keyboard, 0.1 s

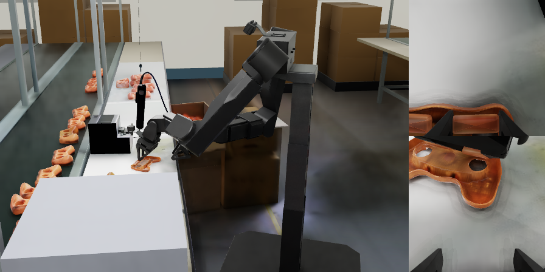R -125 768 1871, -81 59 1, 0 0 100, 55. L -262 774 1870, -40 91 13, 32 0 95, 35. Base. Camera 797, 0 34 94, 100 0 0

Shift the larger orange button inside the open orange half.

L> r2 x5
